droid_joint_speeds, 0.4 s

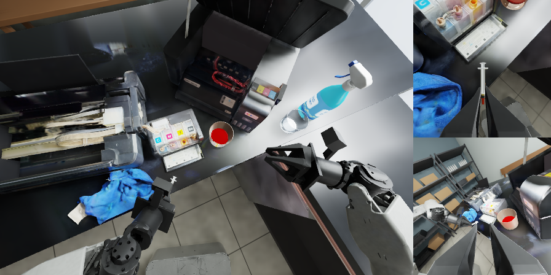R joints -30 -55 25 93 -77 -37 42, 653 -236 169, 38 92 -12, 78 -38 -50, 25. L joints 79 46 -94 -114 119 31 -51, 576 34 19, 49 -26 -83, -44 -90 2, 8. Torso joints -434. Base. Camera 598 -46 535, 28 -10 -96, -7 -99 8

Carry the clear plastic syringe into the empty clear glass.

[-0.06, -0.01, 0.13, 0.00, -0.06, 0.06, -0.05, 0.73, 0.00, 0.14, 0.21, -0.15, -0.34, -0.08, 0.28, 1.00, 0.000, 0.000, 0.000, 0.000]
